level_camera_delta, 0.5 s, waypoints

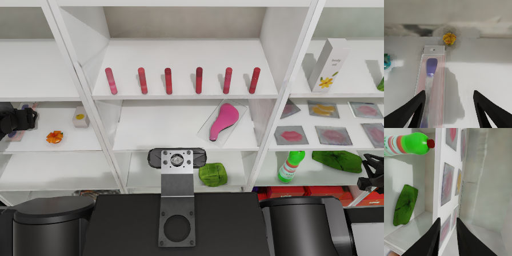R 534 655 436, -20 38 90, -8 -92 37, 21. L -562 666 614, -6 59 81, 100 1 7, 65. Camera 715, 1 76 65, 100 -1 0

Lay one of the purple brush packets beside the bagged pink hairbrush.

R500500500500500500501 L501523495497500500499
